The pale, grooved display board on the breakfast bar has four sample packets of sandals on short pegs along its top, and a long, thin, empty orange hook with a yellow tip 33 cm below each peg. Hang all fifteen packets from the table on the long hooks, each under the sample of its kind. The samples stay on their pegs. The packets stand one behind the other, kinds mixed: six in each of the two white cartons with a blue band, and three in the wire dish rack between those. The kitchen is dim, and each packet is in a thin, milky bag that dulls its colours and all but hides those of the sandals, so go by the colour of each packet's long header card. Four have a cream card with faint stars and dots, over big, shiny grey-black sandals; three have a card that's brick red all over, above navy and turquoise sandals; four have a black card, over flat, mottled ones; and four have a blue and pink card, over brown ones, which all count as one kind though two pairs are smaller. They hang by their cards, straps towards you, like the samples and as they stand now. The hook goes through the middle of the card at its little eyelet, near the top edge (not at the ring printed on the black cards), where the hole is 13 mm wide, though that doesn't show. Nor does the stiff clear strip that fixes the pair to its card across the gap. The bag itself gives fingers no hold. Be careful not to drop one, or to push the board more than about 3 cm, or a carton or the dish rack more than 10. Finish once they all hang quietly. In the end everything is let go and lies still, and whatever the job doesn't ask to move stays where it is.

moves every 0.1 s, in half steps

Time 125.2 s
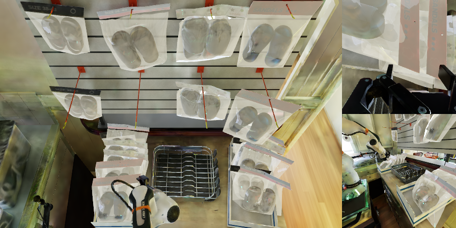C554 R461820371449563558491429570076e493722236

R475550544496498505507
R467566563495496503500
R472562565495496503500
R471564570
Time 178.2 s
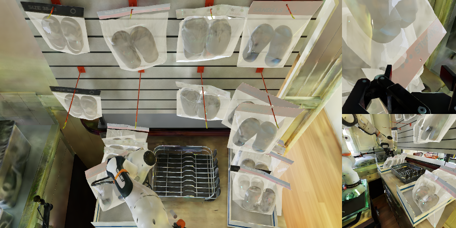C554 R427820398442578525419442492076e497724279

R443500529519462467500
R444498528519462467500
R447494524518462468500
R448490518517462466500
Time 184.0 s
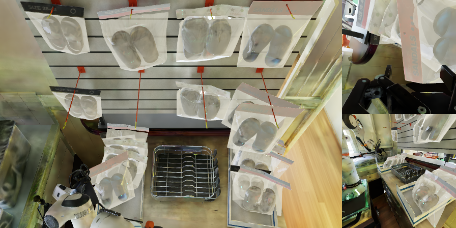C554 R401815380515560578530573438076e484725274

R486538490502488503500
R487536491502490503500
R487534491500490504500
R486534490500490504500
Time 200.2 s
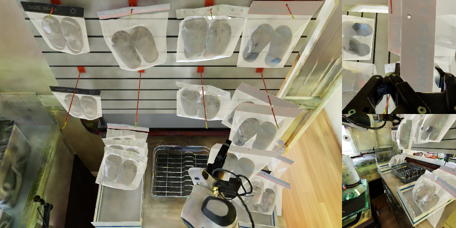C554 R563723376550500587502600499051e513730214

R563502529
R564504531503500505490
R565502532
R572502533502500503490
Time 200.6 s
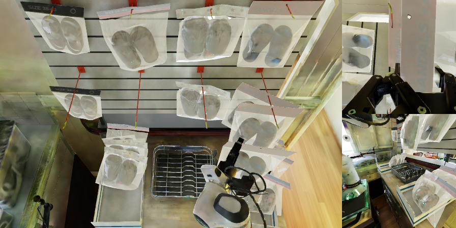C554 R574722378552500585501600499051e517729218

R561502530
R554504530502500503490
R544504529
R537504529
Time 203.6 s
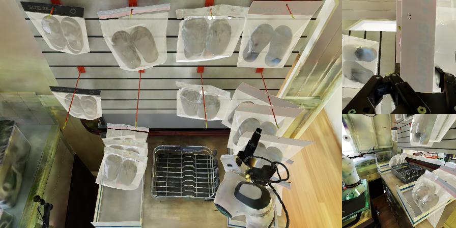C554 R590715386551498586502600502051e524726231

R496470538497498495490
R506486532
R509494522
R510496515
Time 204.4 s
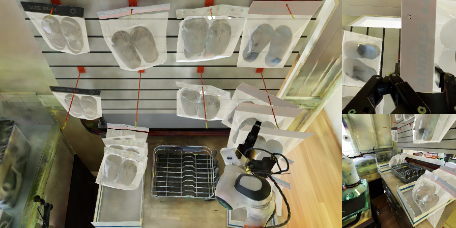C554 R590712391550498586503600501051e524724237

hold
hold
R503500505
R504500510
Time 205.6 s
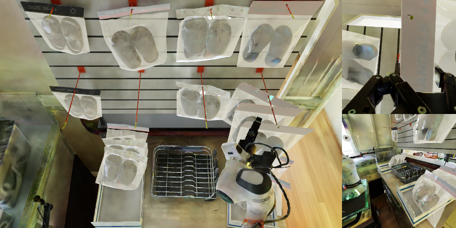C554 R592713396550499586504600499051e525724242

R497504514
R499502510
R501500506
hold
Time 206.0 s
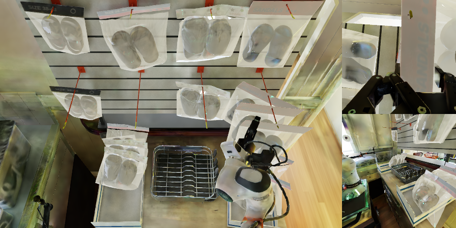C554 R591714397550499587504600499051e525724243

hold
hold
hold
hold
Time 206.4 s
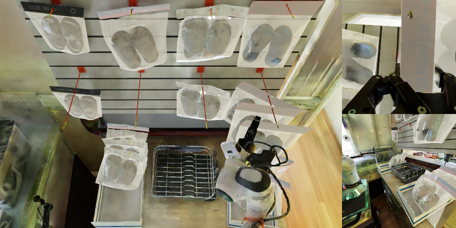C554 R591713397550499587504600499051e525724243

hold
hold
hold
hold
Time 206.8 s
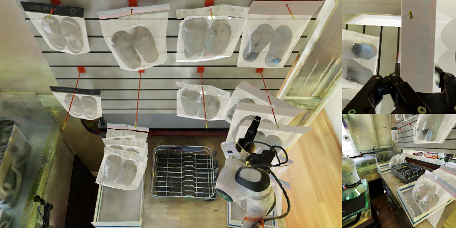C554 R591713398550498586503600500051e525724243

hold
hold
hold
R499502510
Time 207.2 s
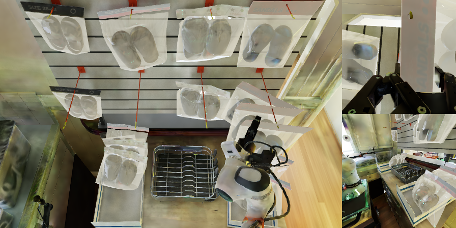C554 R591713398551498586503600500051e526724244

R499502522
R499502522
R498500523499494498490
R497500521499488498490
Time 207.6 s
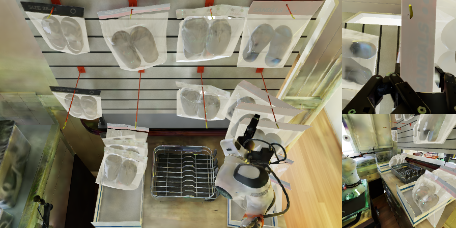C554 R591714401550498587504600500051e526724246

R498498520500490500490
R497500518498490501490
R494500518498492501490
R493500519498494501490
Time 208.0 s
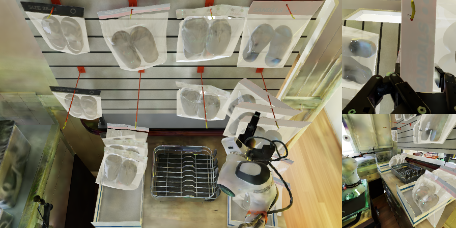C554 R592714404548497588504600501051e529724249

R491500520
R492500514
R494500509
R496502505
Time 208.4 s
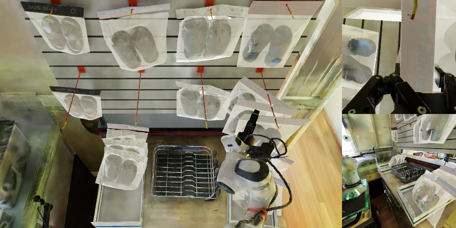C554 R592713406548497588505600501051e529724250

R496502500
R496502500
R494502499
R496502500
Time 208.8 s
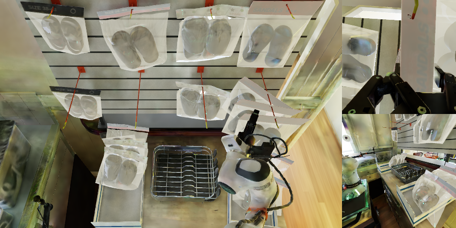C554 R591713406546498589504600501051e529724251

R498502501
hold
R500502500498500501524
R498502501498500501524
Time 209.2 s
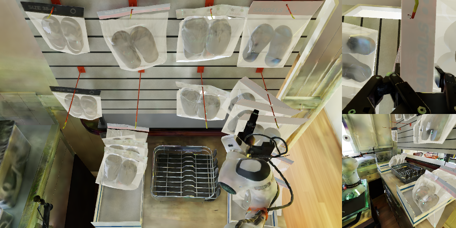C554 R591713406546498589504600500055e529724251

R500502500500500500524
R502504499501500502517
R502508499499500503508
R502508499
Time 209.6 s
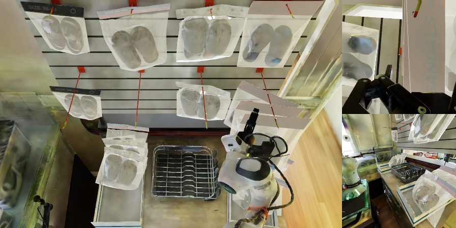C554 R591713406546498589505600500075e528724252

R502508499
R502508499
R502508499
R499506498
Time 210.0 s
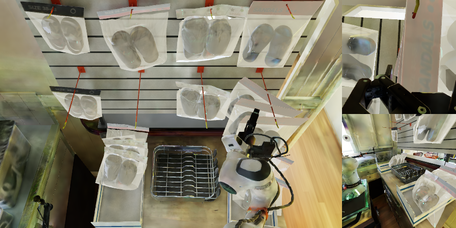C554 R591713406546498589504600500075e529724252

R497504499
hold
R490502485
R483500468
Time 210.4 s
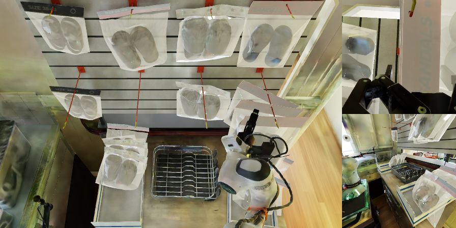C554 R590714406546499589503600500075e528724251

R483500442501508497500
R487498423501514497500
R505498410502528496500
R519500403502540496500
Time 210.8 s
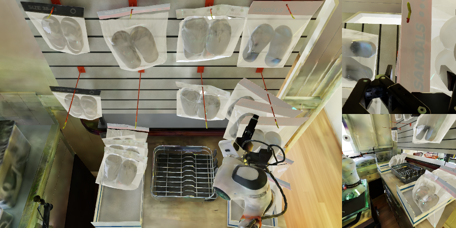C554 R590714398552499585501600501075e523723243

R507514409499540498500
R486528414497536502500
R457542428496524505500
R436550439495516508500
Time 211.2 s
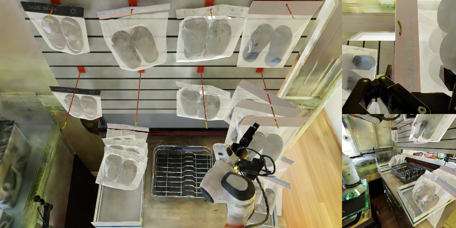C554 R587717389564501577498600501075e518723234

R432548448495510508500
R428546453494506509500
R426546457494504509500
R423548456495502510500
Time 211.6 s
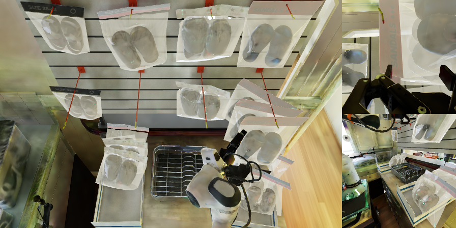C554 R575724386564507577490599499075e515725227

R445534461496504505500
R447534460496504505500
R443536462496504505500
R432542462495502508500
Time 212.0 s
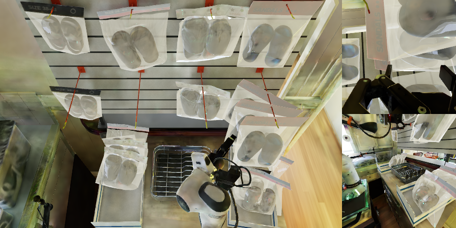C554 R565730384562512578483599498075e514727222

R448530466495504503500
R447530465495504503500
R443532465493506504500
R433538464492506505500
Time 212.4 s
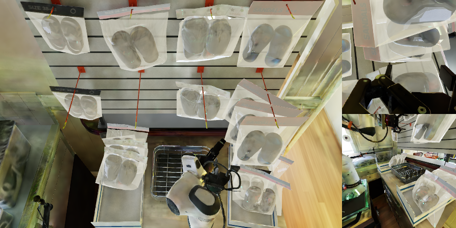C554 R555736383560517578477597496075e513728218

R451528467492506503500
R449528468491506501500
R445528468488506500500
R432532470487506501500
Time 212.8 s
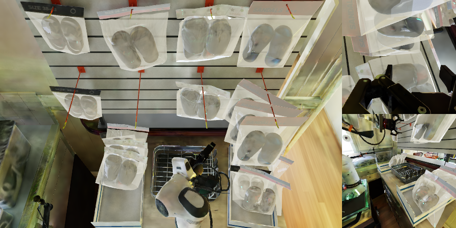C554 R545741381559523577473596493075e511729216

R450524472490506499500
R445522476487506499500
R440524476486508500500
R425526478484508501500
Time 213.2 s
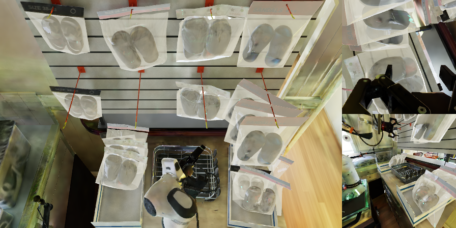C554 R534745380559529575469594488075e510729215

R443516481489506497500
R442514487486504497500
R441514492485504498500
R428516498483506499500
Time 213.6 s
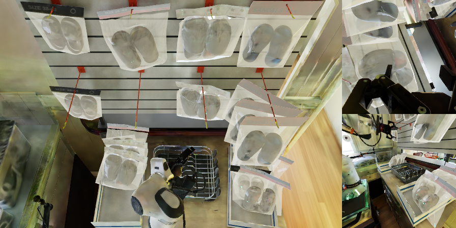C554 R523749379559535573466593483075e509729216

R417512507483504499500
R415506518483504499500
R414502525483504499500
R443496522486504497500
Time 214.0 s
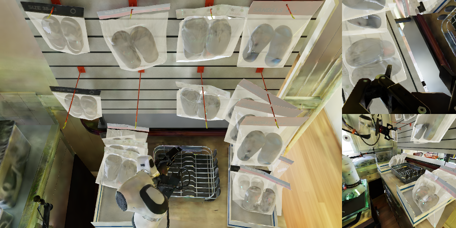C554 R509751380557541571464590477075e507727220

R441496523486504497500
R437498523485504498500
R423500524483504499500
R442496520486502497500
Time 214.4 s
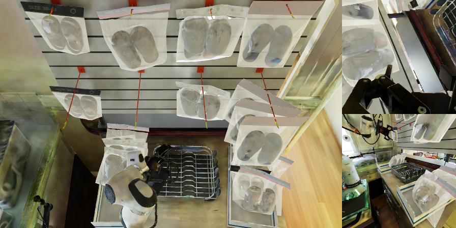C554 R499752383556546569462588472075e505724227

R438500522486502497500
R436504521485502498500
R421506521483502499500
R441502518486502500500
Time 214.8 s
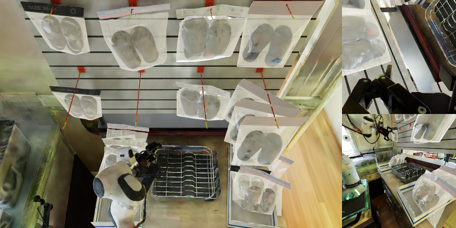C554 R488754386554551566461586466075e503722233

R439504519486500500500
R434508520484500501500
R423512520482500502500
R441508515486500500500
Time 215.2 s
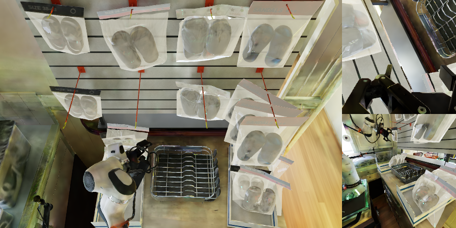C554 R477757388551557564459582461075e501721240

R437510516486500500500
R435514517484500501500
R423518517483498503500
R440512514487500501500
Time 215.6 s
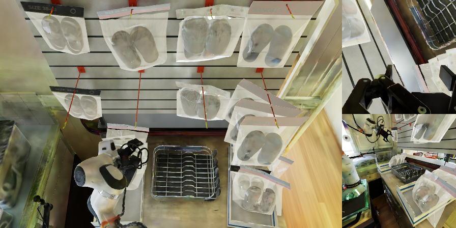C554 R466760390548562562457578455075e498720247

R439514515487500501500
R434516515485500502500
R421520517483498503500
R440512514487498501500
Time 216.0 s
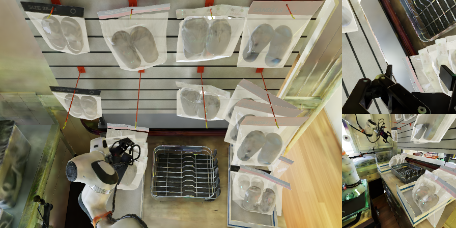C554 R455763392544567559455574450075e495720254

R440514517487498501500
R435516517485498502500
R423520517483498503500
R440514514484498501500
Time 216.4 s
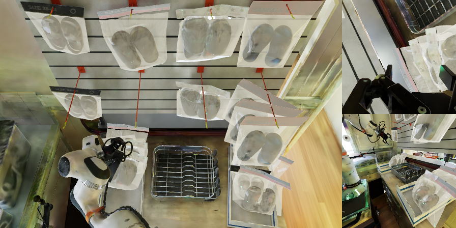C554 R445767394541572557454570445075e493721261

R437516516484498501500
R432516516485498502500
R426518518483498503500
R440514514485498502500
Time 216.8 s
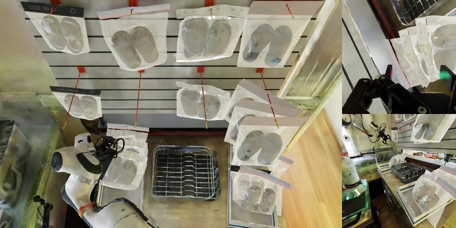C554 R434770396537576553453565440075e489723269

R447512514487500501500
R456510513488500500500
R460508511488500500500
R466506510489500502500
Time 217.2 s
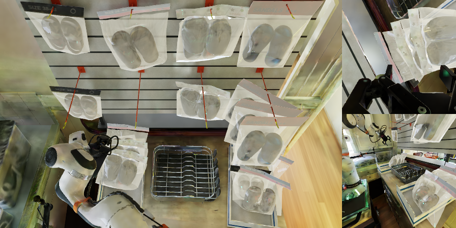C554 R426773397535579551452561437075e486725276

R472504508491500501500
R481500507492500498500
R486500504492500498500
R485500502492500498500
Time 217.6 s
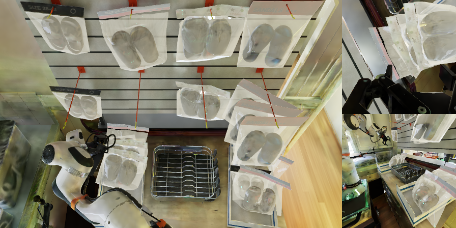C554 R422774398533581549452559435075e485726280

R487500501492500498500
R488500503493500497500
R494498501493500497500
R500496500495500496500
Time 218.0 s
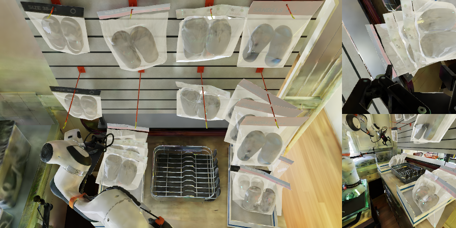C554 R420775399532582548452558434075e484727282

R504494500495502496500
R506494499495502496500
R508494497
R508494497
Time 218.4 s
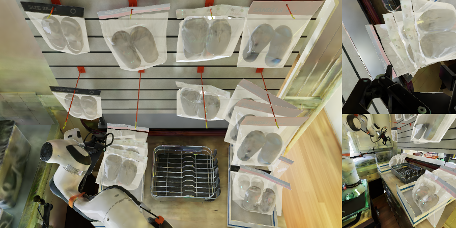C554 R420775399532582547452557434075e483728282

R506496499
R503496501
hold
hold
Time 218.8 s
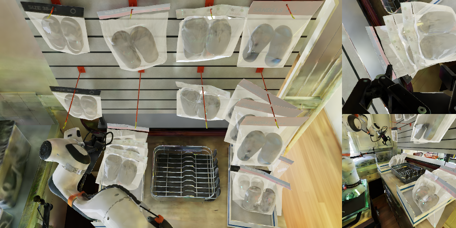C554 R420774399533582546452557433075e483728283

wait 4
R501502497e502498496
R496506493500500504500e503496493
R487512487496500509500e506494491
R479520478494500518500e510492486
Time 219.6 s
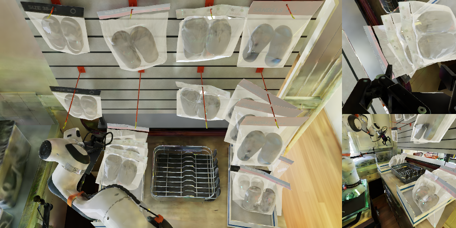C554 R419775398532584545451555432075e483728283

R469526470492502524500e514488482
R462532462490502532500e519486474
R457534454488504538500e522482467
R453532447489508542500e526478458
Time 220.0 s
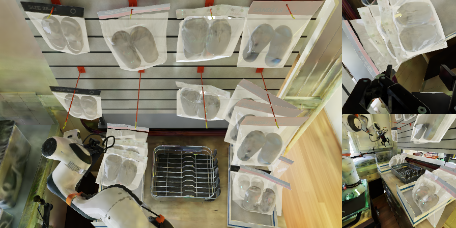C554 R411780393518591537444540428075e484728283

R450528439489512547500e528476450
R450526435487518551500e529474444
R449522433486524553500e527474438
R453518435486530556500e525474435
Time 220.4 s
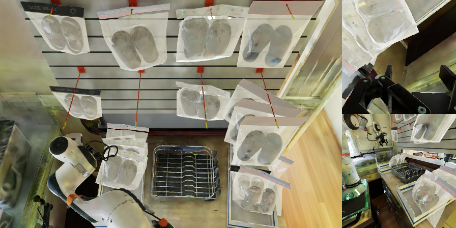C554 R400783384494596526433516428075e486726279

R456512440486536556500e525474430
R463508448485542559500e523476427
R471504457485548559500e521478423
R484500470485554559500e516480419
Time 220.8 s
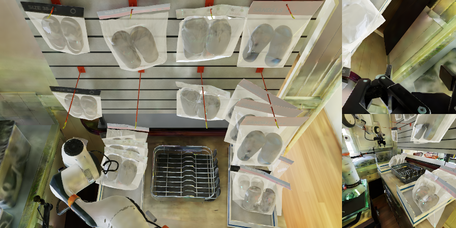C554 R389783377468593518422485439075e488723273

R500500486484560557500e512482417
R516500499485566554500e506484416
R536506513484572550500e498486414
R554514523485576547500e491490414
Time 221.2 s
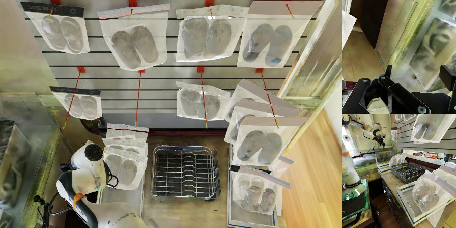C554 R386781377445581520419454464075e490722266

R574522532485582545500e486492414
R596530541485586540500e482496415
R617538545485588536500e477498418
R637546546485590533500e472502418
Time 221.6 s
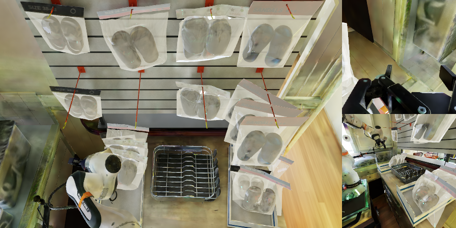C554 R394784384436569534426432498075e488721259

R654552543487592529500e469504420
R669558536487592525500e466506422
R680562527487590520500e463508426
R686562518489588516500e461510430
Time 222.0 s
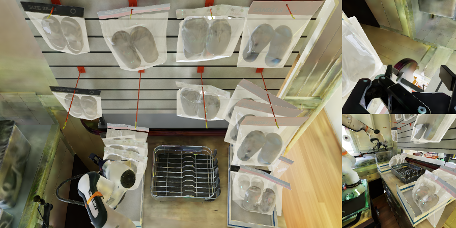C554 R414792391443563554444423531075e486721253

R688560507491584515500e459512434
R685560498491580513500e459514438
R679556487493576511500e460514443
R667550480495570508500e460514447
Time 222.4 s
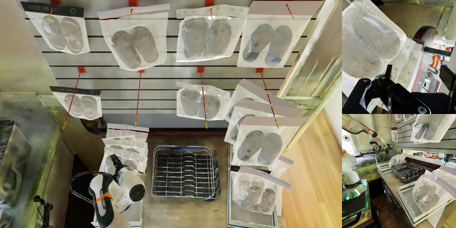C554 R436800393459562567465421551075e482722249

R651542477496562505500e463514452
R632534474497552502500e465514456
R610526476498544501500e470512460
R588516478500534500500e473512465
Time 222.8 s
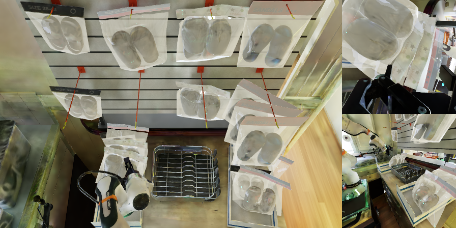C554 R449806391471563572477422558075e480723247

R567508482500526500500e478510469
R552502484502520499500
R545500486502518499500
R544500487501518497500
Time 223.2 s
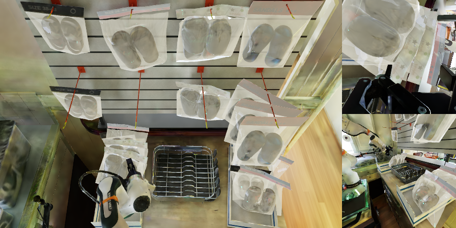C554 R451806391473562573480422559075e479723245

R544502487502516496500
R544502487502516496500
R536502489501512497500
R524500492501508497500
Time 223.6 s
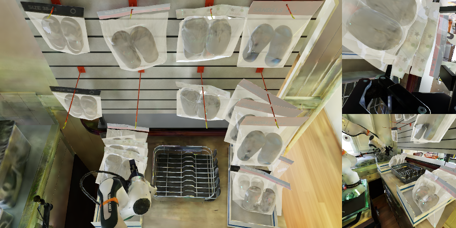C554 R456807389478562575483422560075e478724244

R511498495
hold
hold
hold
